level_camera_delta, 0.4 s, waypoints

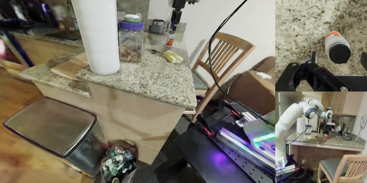R 254 122 813, 1 100 0, -7 0 -100, 78. Camera 238, 4 66 75, 100 -6 0

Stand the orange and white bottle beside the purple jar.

R499545495500501501501
